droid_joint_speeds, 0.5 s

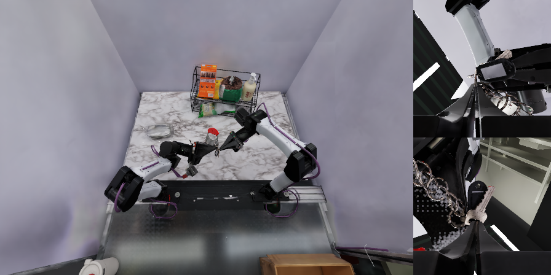R joints 32 91 81 -81 -74 81, 141 -15 314, -52 81 -26, -82 -56 -12, 2. L joints -36 68 24 76 73 93, 136 24 319, -35 -93 15, 48 -31 -82, 1. Camera -162 59 956, 49 -1 -87, -1 -100 1

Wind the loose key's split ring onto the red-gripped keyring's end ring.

[0.02, 0.00, 0.02, 0.04, -0.04, 0.04, 1.00, 0.00, 0.00, 0.02, 0.09, -0.01, -0.06, 1.00]
